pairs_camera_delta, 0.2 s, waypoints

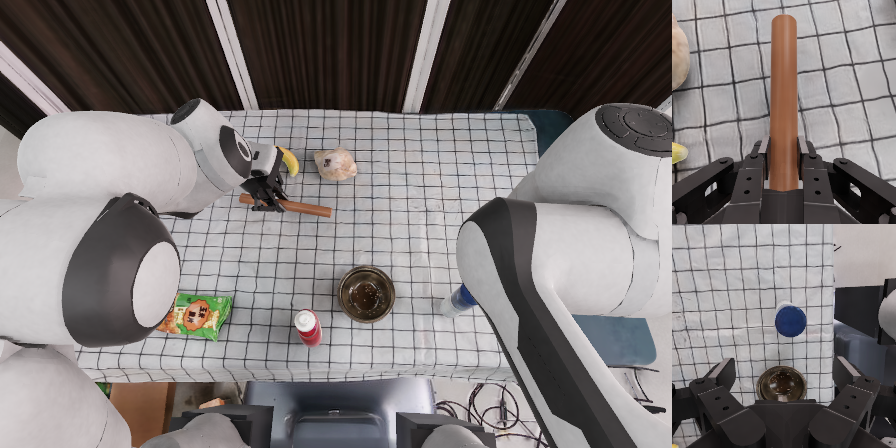R 247 63 587, 0 43 90, -7 90 -43, 85. L -139 -54 910, 41 45 79, -20 89 -41, 21. Camera 865, -2 -40 -92

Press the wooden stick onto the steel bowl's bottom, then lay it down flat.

L: position x=-4 y=+1 z=+13 rotation rx=+0.3 ry=+0.7 rz=-0.5 grip=-21
